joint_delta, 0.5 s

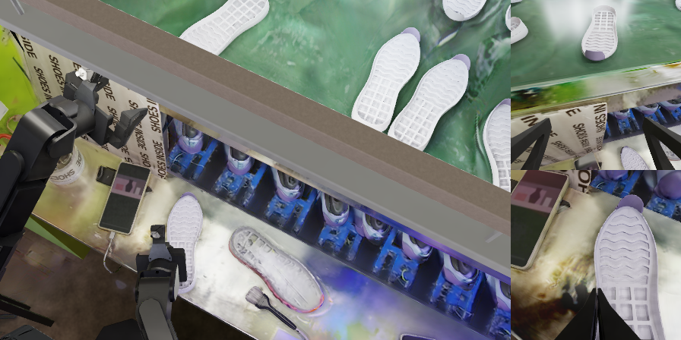R joints -8 -7 54 -61 -11 -23 25, 348 131 30, 61 35 -71, 50 -87 0, 2. L joints 16 -22 -2 112 27 0 -65, 491 252 380, 84 -18 -51, -20 -98 0, 94. Camera 167 -190 1264, 33 18 -93, 47 -88 0

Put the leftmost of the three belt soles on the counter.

R500500500499500500501525 L500500500500500500500501
